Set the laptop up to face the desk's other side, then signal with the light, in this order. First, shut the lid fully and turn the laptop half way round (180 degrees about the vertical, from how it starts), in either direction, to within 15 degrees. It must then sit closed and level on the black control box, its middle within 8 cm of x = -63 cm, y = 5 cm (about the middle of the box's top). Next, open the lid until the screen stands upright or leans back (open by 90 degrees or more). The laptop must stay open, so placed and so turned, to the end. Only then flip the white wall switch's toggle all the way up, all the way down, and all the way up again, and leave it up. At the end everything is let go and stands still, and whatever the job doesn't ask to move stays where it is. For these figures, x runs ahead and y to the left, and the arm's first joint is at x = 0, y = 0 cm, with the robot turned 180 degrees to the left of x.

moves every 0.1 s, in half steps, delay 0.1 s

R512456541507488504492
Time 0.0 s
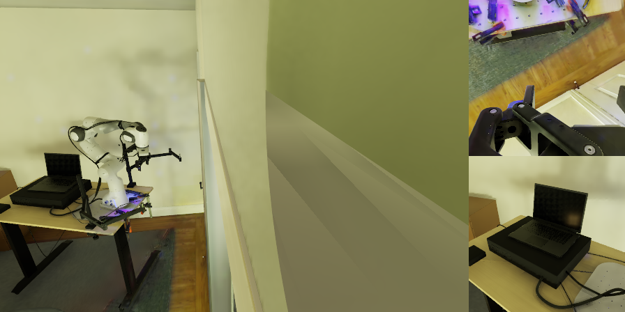C524 R327716681484597519537488592083e224646699

R523412579516476508492
R526372617520466513493
R530348634522460517500
R523344641519458522500
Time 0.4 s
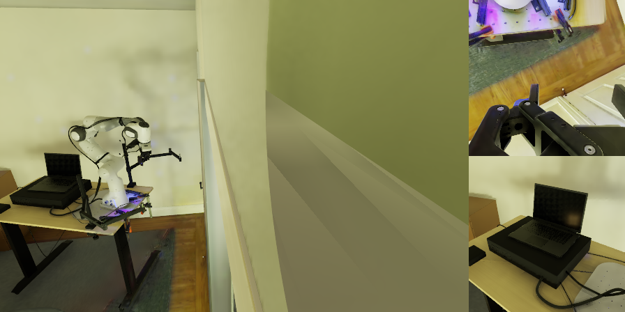C524 R329703695479595524525481595075e228644697

R514346643517456525500
R503354645511456526500
R494358649506456528500
R476364651498456525500
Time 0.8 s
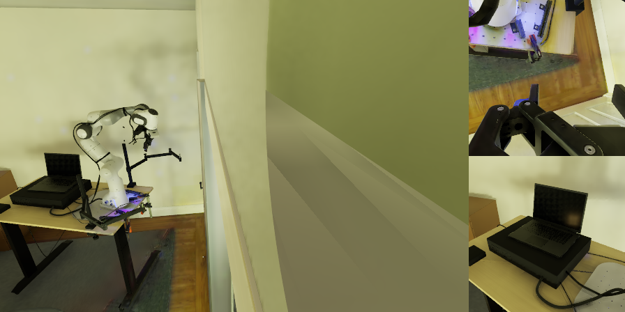C524 R329683717464590524505476597075e239640694

R462370654490456522500
R443382654483454515500
R429392654476452508500
R408412648469452496500
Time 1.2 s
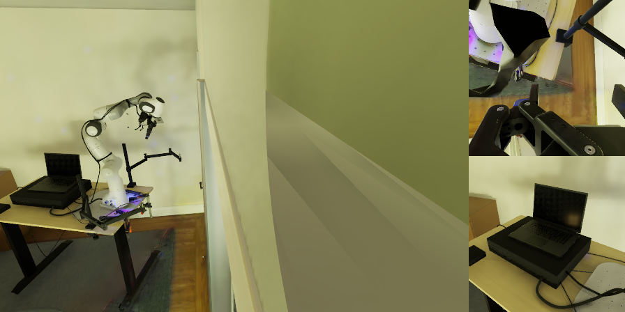C524 R322669737454588511486480597075e249638695

R393428643465450487500
R380452630463450476500
R373470615464450467500
R363490604470452459500
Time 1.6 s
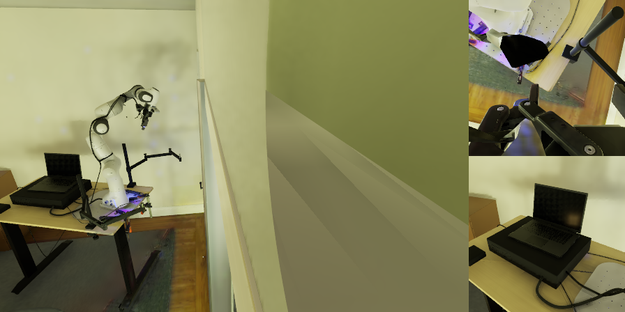C524 R305661760461591486459497591075e253637699

R359504596475454455500
R355520592484456454500
R356532590492456454500
R355544584500460460500
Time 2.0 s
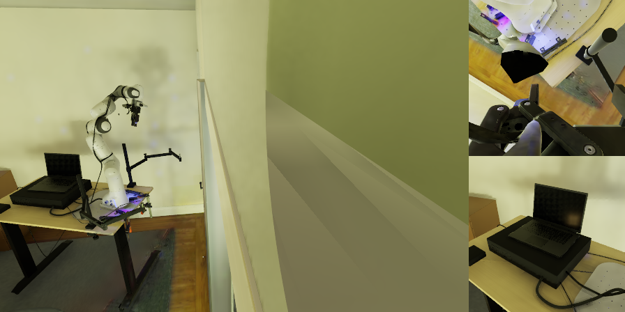C524 R281663776487593467439519577075e248638702

R353552579505462463500
R350562572509464472500
R349568567510466478500
R346572560511468486500
